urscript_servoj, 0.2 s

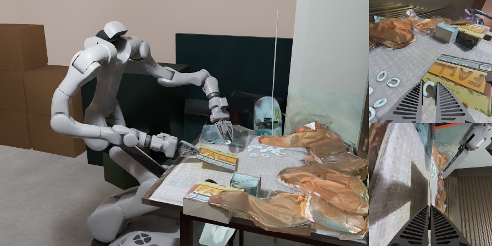R joints -105 -21 -29 -118 -85 -14 1, 438 -12 63, 90 35 -25, 25 4 97, 1. L joints 63 49 13 -116 -28 52 -35, 549 132 93, 46 -57 -68, -76 -64 1, 31. Camera 976 -1663 851, -33 88 -34, 94 35 0
servoj([-1.8304, -0.3708, -0.5009, -2.0634, -1.4778, -0.2434, 0.0223]) # right
rq_move(253) # right
servoj([1.0966, 0.8533, 0.2355, -2.0194, -0.4923, 0.9122, -0.6138]) # left
rq_move(189) # left

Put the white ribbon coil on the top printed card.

servoj([-1.8165, -0.3605, -0.5053, -2.0224, -1.4711, -0.2400, -0.0029]) # right
rq_move(255) # right
servoj([0.9532, 0.8234, 0.3117, -1.8985, -0.4623, 0.8921, -0.6543]) # left
rq_move(200) # left
